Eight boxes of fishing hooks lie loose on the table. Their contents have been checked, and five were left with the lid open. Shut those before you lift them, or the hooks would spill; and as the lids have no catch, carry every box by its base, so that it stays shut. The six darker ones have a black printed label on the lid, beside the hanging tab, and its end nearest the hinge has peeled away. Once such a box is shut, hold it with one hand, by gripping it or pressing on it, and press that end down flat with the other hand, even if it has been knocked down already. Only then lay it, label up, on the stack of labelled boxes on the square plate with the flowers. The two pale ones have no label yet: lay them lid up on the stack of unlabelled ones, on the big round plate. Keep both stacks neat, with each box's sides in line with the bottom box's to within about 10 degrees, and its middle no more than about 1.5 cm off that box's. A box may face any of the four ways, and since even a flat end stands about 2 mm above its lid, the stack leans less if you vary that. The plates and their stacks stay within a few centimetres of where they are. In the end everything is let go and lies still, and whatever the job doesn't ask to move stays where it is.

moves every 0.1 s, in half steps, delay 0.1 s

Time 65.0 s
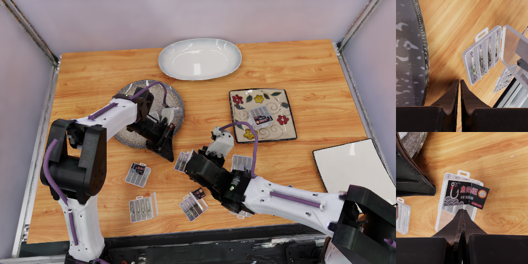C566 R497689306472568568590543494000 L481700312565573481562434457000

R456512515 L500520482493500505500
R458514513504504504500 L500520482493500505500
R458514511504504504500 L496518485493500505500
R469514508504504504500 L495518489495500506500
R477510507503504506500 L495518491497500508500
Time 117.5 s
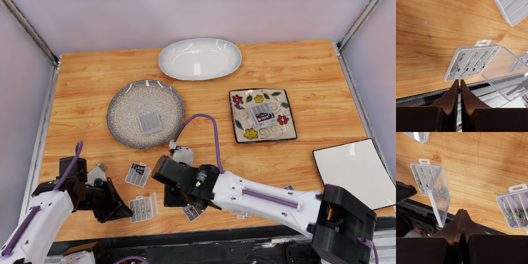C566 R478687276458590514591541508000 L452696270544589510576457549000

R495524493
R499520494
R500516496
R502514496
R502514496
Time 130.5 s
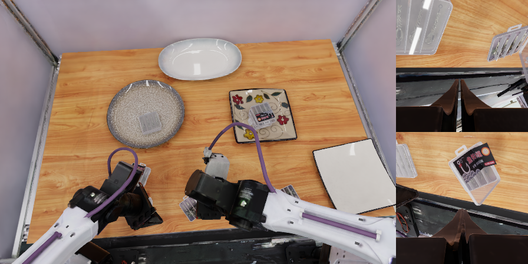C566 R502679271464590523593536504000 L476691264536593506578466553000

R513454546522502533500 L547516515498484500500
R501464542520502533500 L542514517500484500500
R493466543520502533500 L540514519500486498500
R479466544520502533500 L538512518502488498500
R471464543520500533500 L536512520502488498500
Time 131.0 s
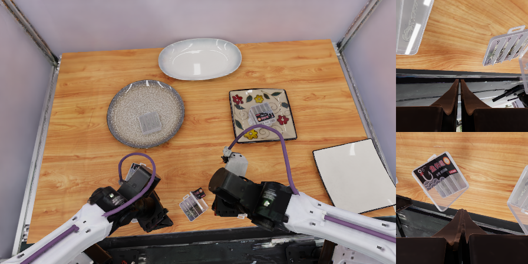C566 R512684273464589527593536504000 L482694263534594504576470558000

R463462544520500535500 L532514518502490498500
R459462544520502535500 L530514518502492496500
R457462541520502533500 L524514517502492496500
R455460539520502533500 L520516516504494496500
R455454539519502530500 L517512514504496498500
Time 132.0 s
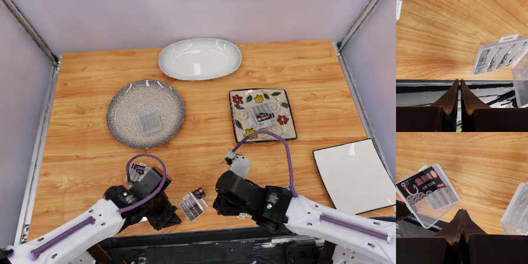C566 R513690276459586531591541506000 L488697265534594504573470561000

R459464538515504524500 L504510504
R462464536515504524500 L504510504
R462458536515504524500 L502510502
R462452534515504526500 L500508500
R462450534515502524500 L498506498
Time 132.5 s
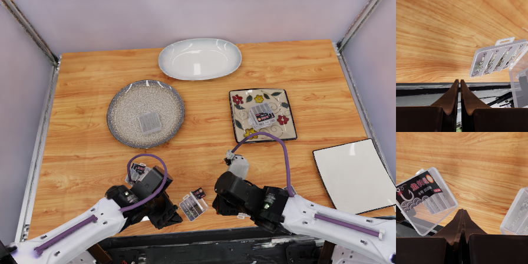C566 R512692276459586532591541506000 L488697266534594506573469561000

R462452532513502524500 L496506496
R462450532513502524500 L495506493
R464452530514502522500 L497504494
R469456527512502519500 L496502496
R474460519510500517500
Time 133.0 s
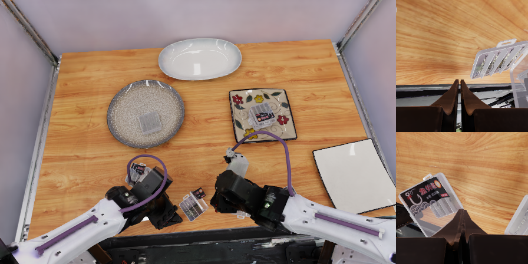C566 R511691278456583535589545506000 L488698266534594506573470562000

R480468514507500513500
R487478509505500509500
R492490503
R496498500
hold
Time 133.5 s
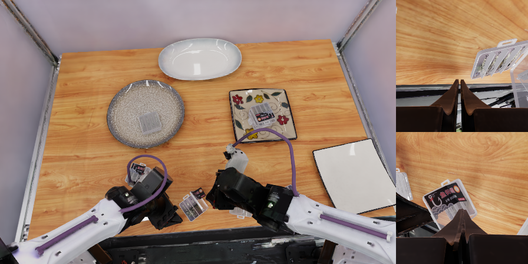C566 R508687281451578538586551507000 L488698266534594506573470562000

hold
R502504496
R502504496
R502504496
R502504496
R502504496
R502504496
R502504496
R502504496
R502504498
R502504498
hold
L502502502
L502506502
R502502500 L504508502
L504512504
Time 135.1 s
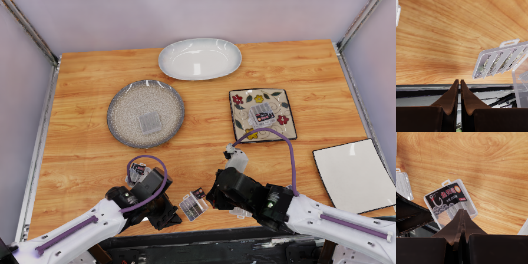C566 R508686281451578538586551507000 L488699265534594505573471562000

R502502500 L505514507
R502500500 L507514509
L509514509
R502500500 L511512511
R496502498 L511514511
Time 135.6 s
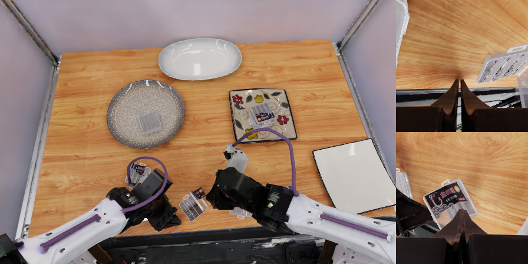C566 R508686281451578538586550507000 L487701264533594504573472562000

R493504495 L511514511
R482510486 L509516509
R472514481 L505518507
R463520474 L502518504
R456520477 L498518504
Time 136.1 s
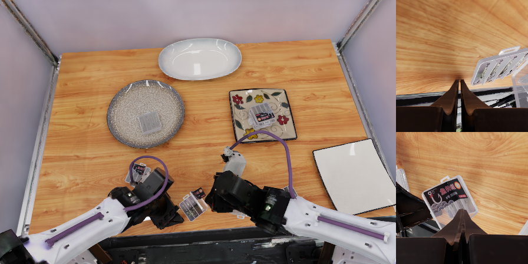C566 R507688278452579537587549509000 L489701266536593506572468561000

R452516482500506504500 L494518501
R449514486501506506500 L494518501
R455514485501506508500 L494518499
R462516484501506508500 L492518499
R471516489501508508500 L492518501
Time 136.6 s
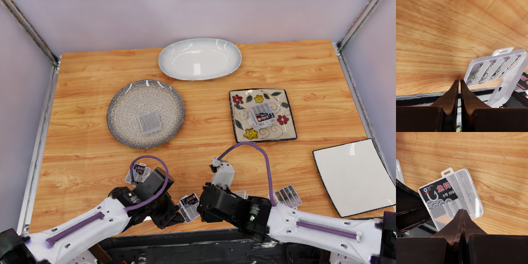C566 R501693273453580537588547510000 L490701266537593506572468561000

R479516494499508506500 L492518501
R486520500499506506500 L494510501502498502500
R492522503500506504500 L496504504504498500500
R494524503500504504500 L496486504
R498526500 L494470503504498500500
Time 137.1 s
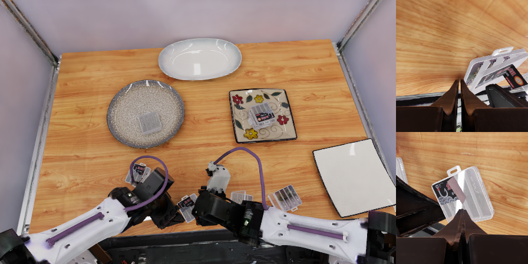C566 R497695271451579538587549509000 L490701266537593506572467561000

R502526498 L496460504504498498500
R506524499 L501460506
R506524497 L502462516504500498500
R506524497 L503466523
R508524497 L503466527502500500500
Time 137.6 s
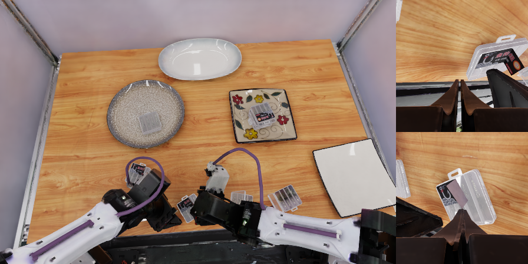C566 R496696272450578538586551509000 L488697265536593506572468561000

R510524497 L503468527
R510524497 L501476526502502500500
R513524495498504496500 L499484528500502502500
R513524495498504496500 L497490528
R513524495496504496500 L499492524
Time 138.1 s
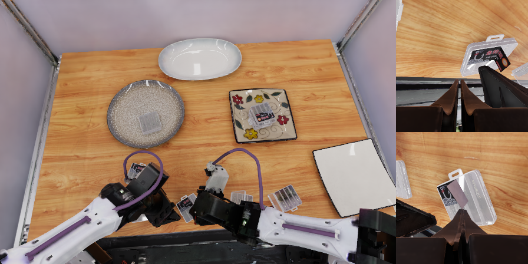C566 R496696272449577538585552509000 L487695267534594506572470563000

R513524495496504496500 L504492519
R515522496497502494500 L508488515
R517522494497500492500 L510488515
R521522494497500490500 L510488515
R521522494497500490500 L510488515
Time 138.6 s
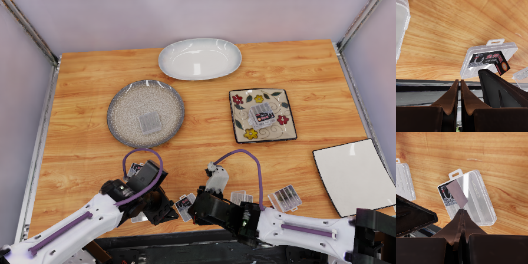C566 R494696272448575539584554507000 L486695268533594505573472563000

R521522494497498488500 L511488513
R521522494497498488500 L507492507
R521522494497498488500 L504496502
R521520494497498488500
R521522494497498488500
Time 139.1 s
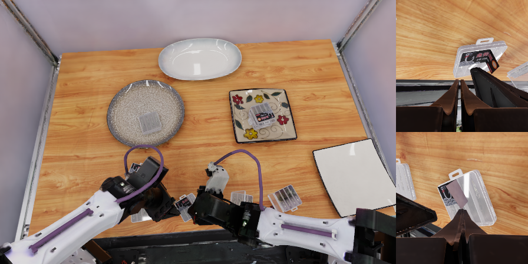C566 R494696272447575540583555507000 L487694270534594506573470562000

R521522494497498488500
R521522492497498488500
R521522494497498488500 L503504506
R521522494497498488500 L506510515
R521522494497498488500 L507514525
R521522492497498488500 L510516533
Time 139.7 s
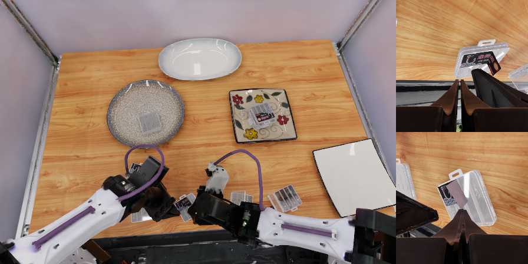C566 R494696272447575540583555507000 L487695270533594504573472562000

R521522492497498488500 L521508541506500497500
R521522494497498488500 L529504542506500497500
R521522494497498488500 L539494545507502495500
R521522494497498488500 L543488543507502495500
R521522494497498488500 L535488530506500497500
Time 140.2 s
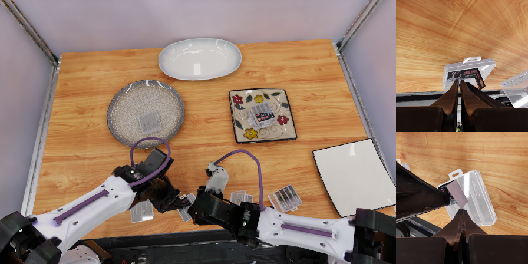C566 R494696272447575540583555507000 L490697276533594503573473563000

R521522492497498488500 L531492524504500496500
R521522492497498488500 L528498515
R521522492497498488500 L529502513
R521522492497498488500 L525508511
R521522492497498488500 L521510508
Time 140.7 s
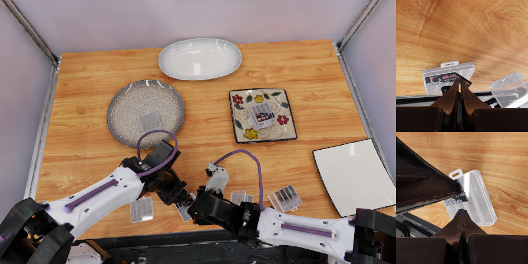C566 R494696272447575540583555507000 L494696281533594504573472562000

R521522492497498488500 L515508506
R521522494497498488500 L514510504
R521522492497498488500 L510512501
R521522492497498488500 L508512499
R521522492497498488500 L507516495
